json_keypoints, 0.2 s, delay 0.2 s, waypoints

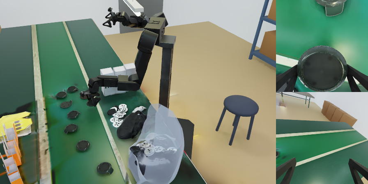R 581 -202 530, 96 0 -29, 9 -95 30, 99. L 518 354 69, 11 17 -98, 79 -62 -2, 88. Base. Camera -200 1735 1205, 20 -80 -56, -97 -25 0
{"right": {"points": [466.6, -202.1, 565.0, 575.8, -145.3, 512.2, 587.1, -258.2, 548.1]}, "left": {"points": [504.9, 333.8, 186.9, 560.9, 320.4, 68.5, 475.8, 387.2, 70.1]}, "base": [0.0, 0.0, 0.000]}

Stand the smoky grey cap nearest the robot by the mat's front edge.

{"right": {"points": [466.6, -202.1, 565.0, 575.8, -145.4, 512.3, 587.0, -258.1, 548.1]}, "left": {"points": [474.7, 290.3, 187.8, 526.1, 279.0, 69.2, 446.4, 337.6, 70.3]}, "base": [-0.5, -0.1, 0.000]}
